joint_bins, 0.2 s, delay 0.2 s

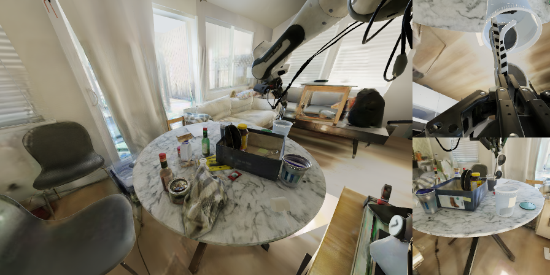R joints 5 27 -35 -92 -20 109 104, 531 -386 275, -33 -46 -83, 82 -58 -1, 8. Camera 192 455 454, 71 -54 -45, -61 -79 -3

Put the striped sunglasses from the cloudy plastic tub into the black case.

137 111 130 108 116 138 127 1
